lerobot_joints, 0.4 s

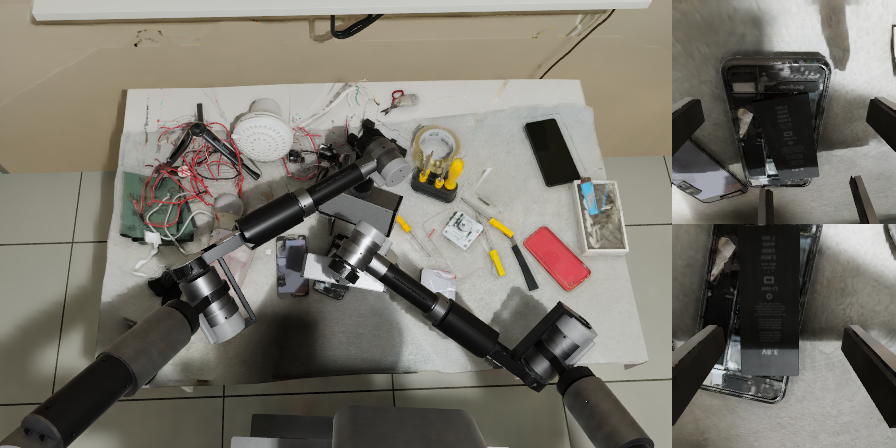R joints 142 -104 -145 -71 20 103 65, 440 37 46, 30 -3 -95, -14 -99 -1, 58. L joints -138 -111 149 -44 -38 98 -36, 518 30 45, -21 6 -98, -33 -94 1, 82. Camera 58 59 1228, 38 0 -92, 5 -100 2
{"right_j1.pos": 142.3, "right_j2.pos": -104.0, "right_j3.pos": -144.9, "right_j4.pos": -70.7, "right_j5.pos": 20.1, "right_j6.pos": 103.4, "right_j7.pos": 65.4, "right_grip.pos": 71, "left_j1.pos": -138.3, "left_j2.pos": -111.4, "left_j3.pos": 149.1, "left_j4.pos": -44.4, "left_j5.pos": -38.5, "left_j6.pos": 98.1, "left_j7.pos": -35.6, "left_grip.pos": 100}

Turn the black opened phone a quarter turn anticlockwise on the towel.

{"right_j1.pos": 142.2, "right_j2.pos": -104.0, "right_j3.pos": -145.1, "right_j4.pos": -70.2, "right_j5.pos": 19.9, "right_j6.pos": 102.9, "right_j7.pos": 65.4, "right_grip.pos": 70, "left_j1.pos": -137.9, "left_j2.pos": -111.0, "left_j3.pos": 149.3, "left_j4.pos": -44.7, "left_j5.pos": -38.4, "left_j6.pos": 98.2, "left_j7.pos": -35.5, "left_grip.pos": 99}
